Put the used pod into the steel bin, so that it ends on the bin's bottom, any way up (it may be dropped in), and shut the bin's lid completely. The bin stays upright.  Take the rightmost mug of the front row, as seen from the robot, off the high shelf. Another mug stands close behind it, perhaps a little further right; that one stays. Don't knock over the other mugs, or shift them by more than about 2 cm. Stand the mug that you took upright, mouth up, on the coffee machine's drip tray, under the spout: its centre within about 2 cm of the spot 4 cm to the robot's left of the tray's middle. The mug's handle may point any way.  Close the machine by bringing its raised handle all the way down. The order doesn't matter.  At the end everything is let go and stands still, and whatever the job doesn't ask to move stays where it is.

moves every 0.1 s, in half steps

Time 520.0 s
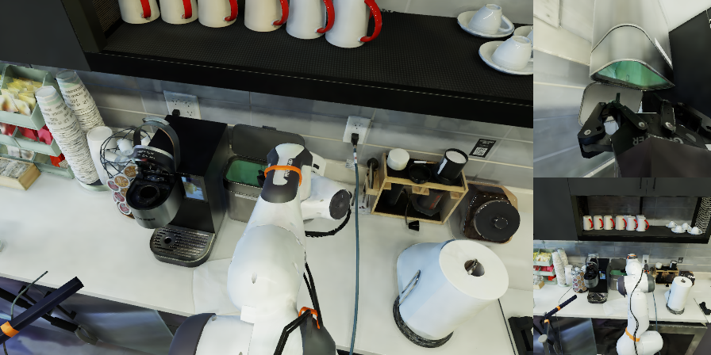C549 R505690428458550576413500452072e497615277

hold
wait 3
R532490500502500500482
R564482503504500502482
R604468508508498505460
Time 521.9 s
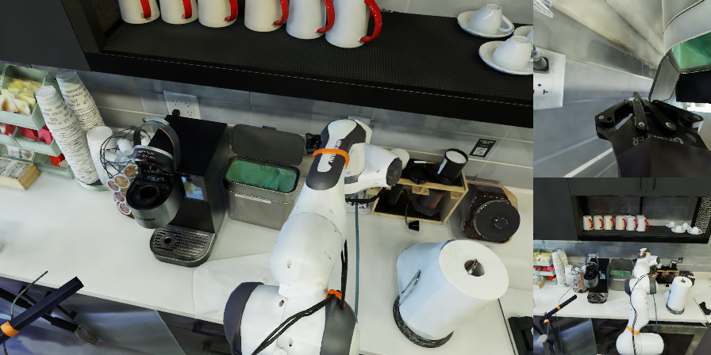C549 R533677451453541578414499449000e510636295

R469496510
R480490476496504496500
R485484453496504496500
R481486426496504498500
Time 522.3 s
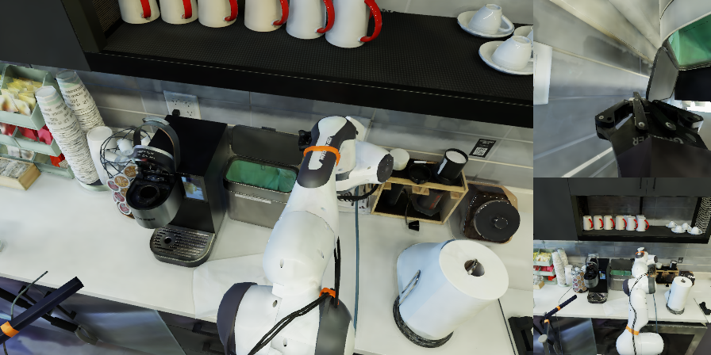C549 R529675451453540579414499450000e508634294

R475492410
R447482404498494496500
R423472402500488498500
R394454412504480498500
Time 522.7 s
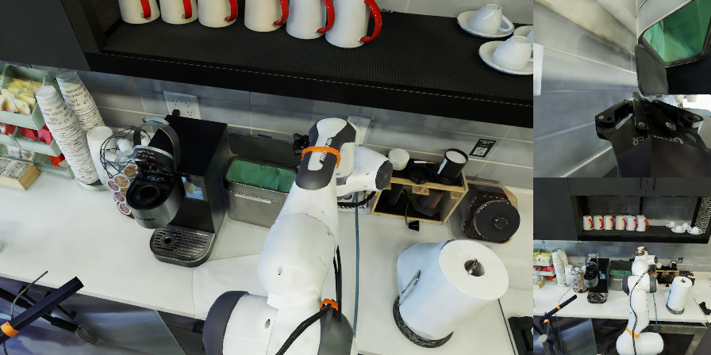C549 R522669441451539578415498448000e505623285

R378442419506474500500
R363444432508470501500
R358450441508468501500
R353466457506468500500
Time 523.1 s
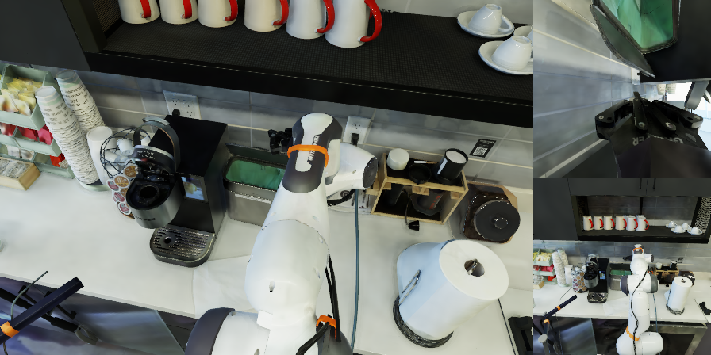C549 R502659434440534572423498437000e501616277

R350478471506468498500
R349488483506470498500
R350492491506470498500
R354492497506470498500
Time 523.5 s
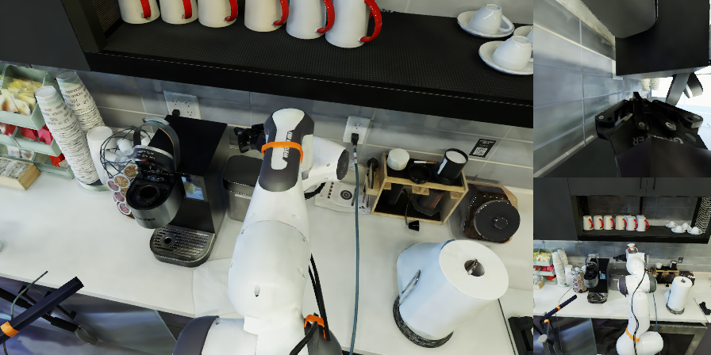C549 R478655431429530564433497426000e498615276

R357488503508472501500
R367488514506478498500
R374496525506482498500
R385502534504488496500
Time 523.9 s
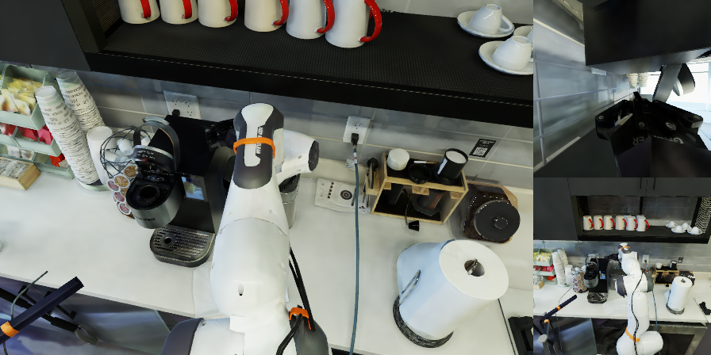C549 R456651430421527555442498418000e494616277

R395508542504494496500
R405508543
R409504537
R431490511
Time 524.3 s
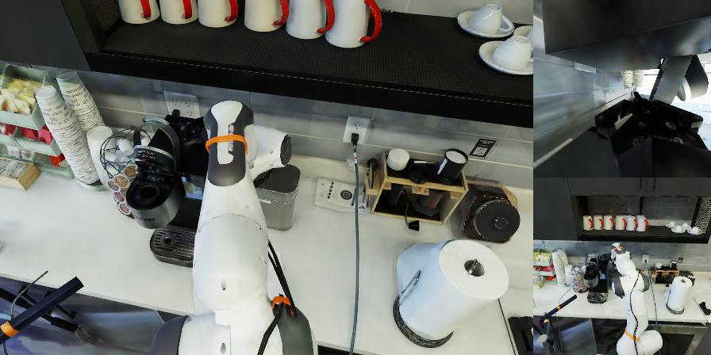C549 R442651432419526553445500417000e490618280

R455476487
R477468464498506496500
R484462443496506496500
R485468427494506494500
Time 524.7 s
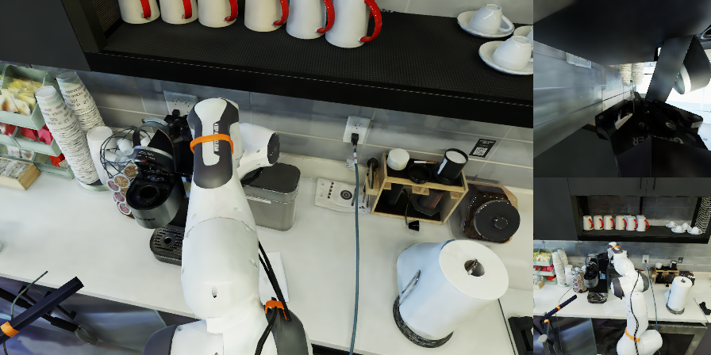C549 R435646429420526554444500417000e489615276

R480474412494506494500
R477484404495504492500
R474492398493504489500
R474504396493504489500
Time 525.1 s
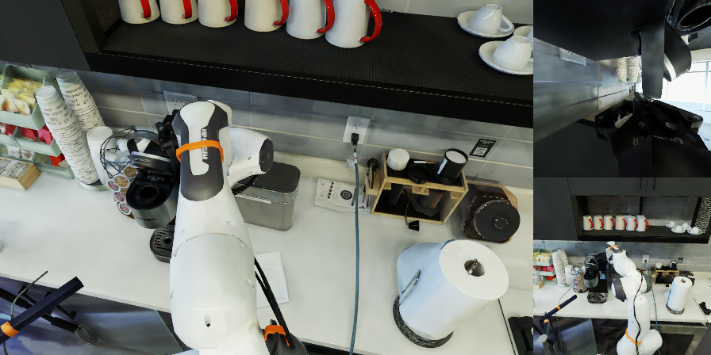C549 R432640419421527556442499418000e489609266

R474514396493504489500
R476526396493504489500
R478534398493504489500
R479542400495504490500
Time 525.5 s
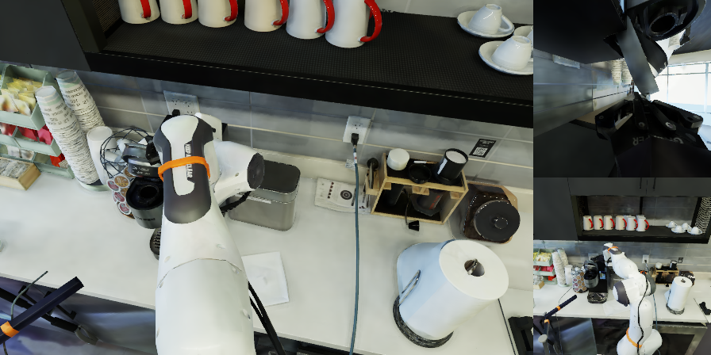C549 R428642406423530556441498419000e489604255

R479548404497504490500
R481556410497504490500
R480560416499504490500
R483562427501504490500
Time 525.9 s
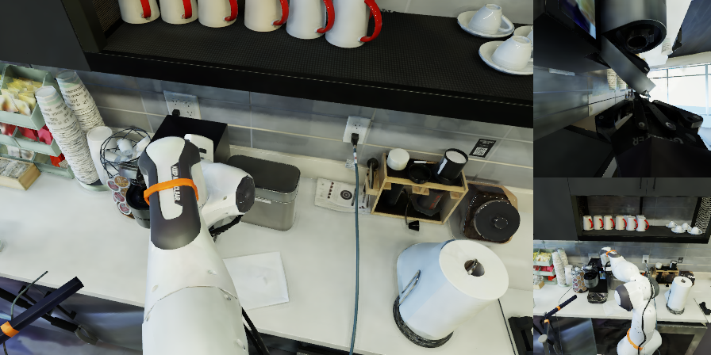C549 R424648395424533556440497420000e490602247

R487564435501504490500
R490562445503504490500
R491558453503504490500
R495556464503504490500
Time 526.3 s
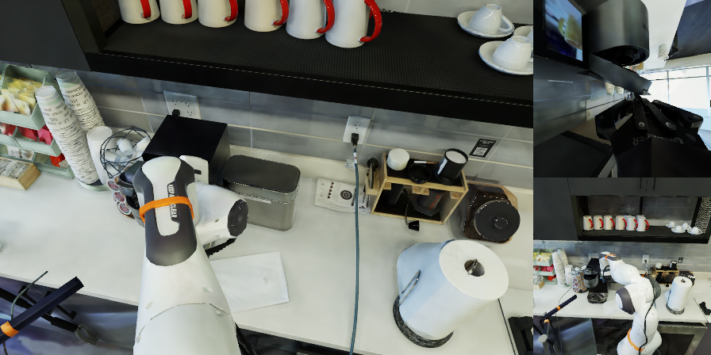C549 R422656387425535556439497421000e490601243

R496554472503502492500
R498552478503502492500
R499556484503502492500
R499556488503502490500
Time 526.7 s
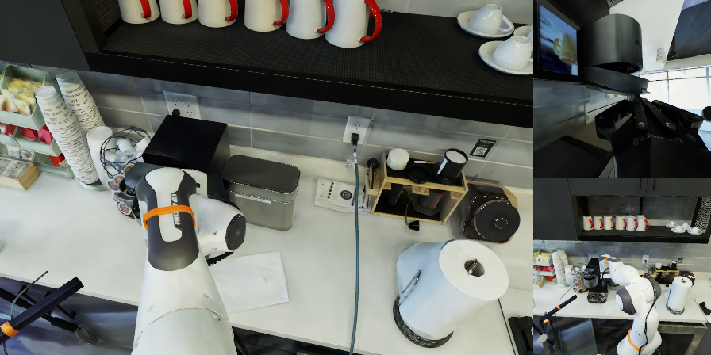C549 R422662384425535556439496421000e490600242

R499556492505502490500
R498556494505502490500
R498560496503502490500
R498554498503502490500
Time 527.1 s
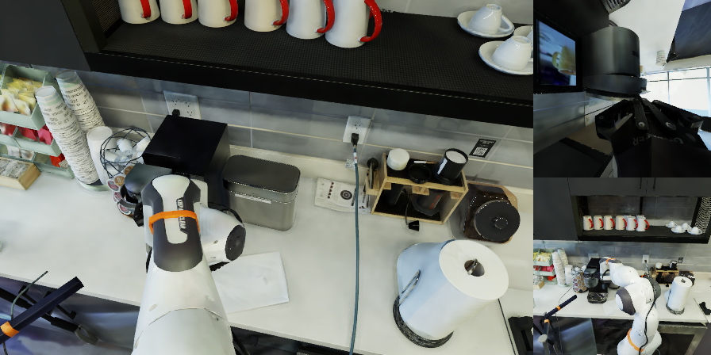C549 R422667382426534557438497421000e490601242

R498556500501502490500
R498556500501502490500
R498556498499500488500
R498556498499500488500
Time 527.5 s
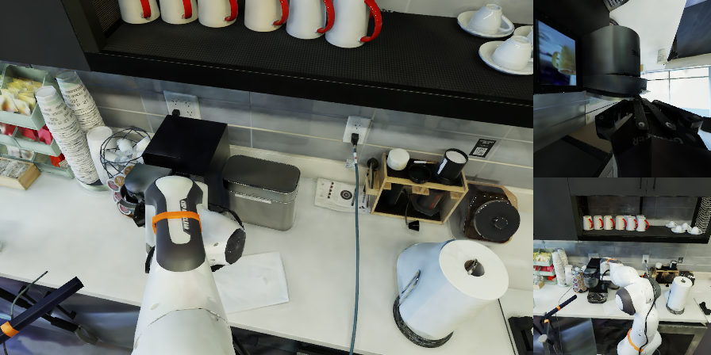C549 R422667382426533558438497422000e490601242

R498556498499500488500
R498556498499500488500
R498556498497500488500
R498556498497500488500
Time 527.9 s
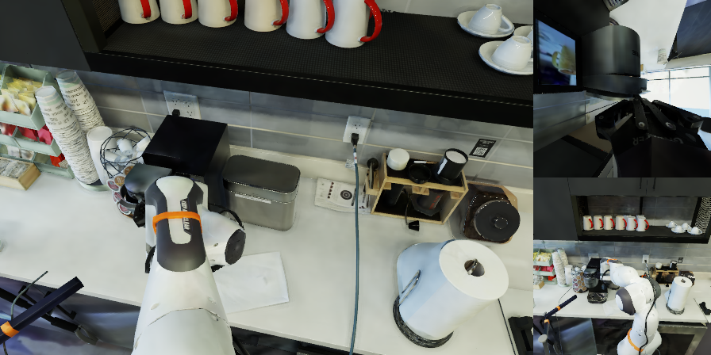C549 R422667382426533558437497422000e491600241

R498556498497500488500
R511530493499502488500
R523504486499502490500
R542468477501504490500
R559430468501506492500
R581402464502510494500
R595386461504512496500
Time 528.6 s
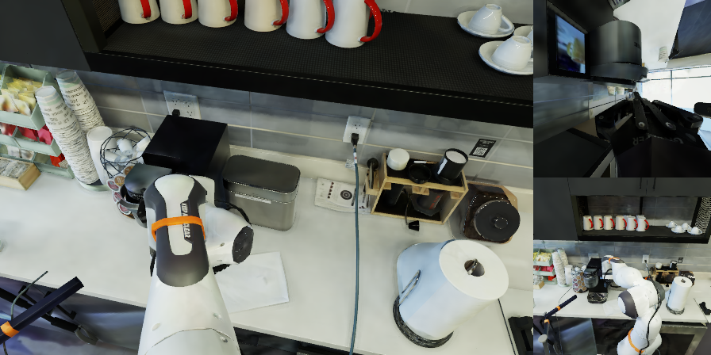C549 R427660381427533560436498423000e492600236

R607390460504514496500
R615398462502516496500
R617406463502516496500
R617408465500514496500
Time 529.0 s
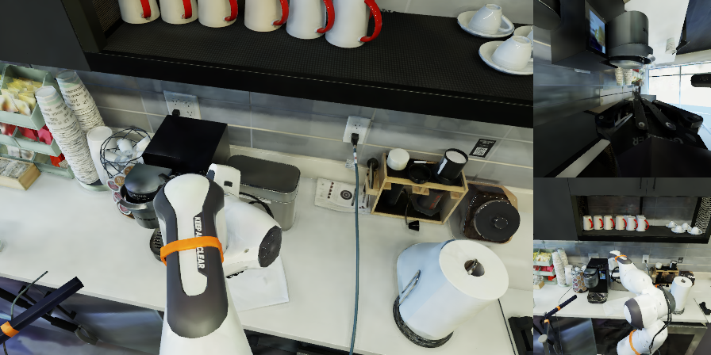C549 R445640377432530567429499429000e497600220

R615410466500514496500
R613410466500512496500
R611410468500512498500
R611412470500512498500
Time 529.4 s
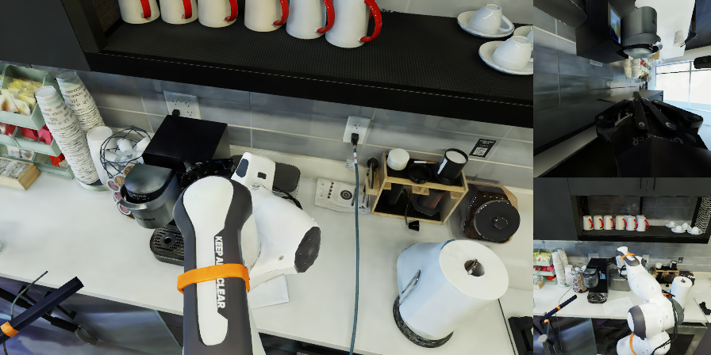C549 R460626373437528572425499434000e499601211

R612412474500512496514
R614410478500512496505
R615408485500512496508
R617408491500514496500
